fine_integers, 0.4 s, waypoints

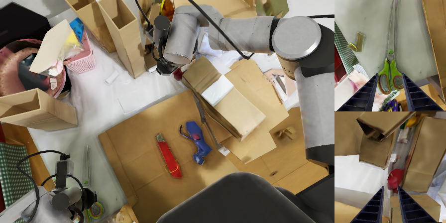R 465 -203 55, 17 4 -99, 21 -98 0, 29. L 265 235 61, 12 -6 -99, -39 -92 0, 49. Camera 186 -10 989, 17 -11 -98, -52 -85 0
46537,-20312,5507,-30927,-3255,-2662,2874,26528,23492,6111,30399,-6220,2066,4888

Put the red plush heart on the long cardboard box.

46898,-20316,3068,-30942,-3226,-2668,2788,26524,23482,6117,30408,-6194,2067,5018
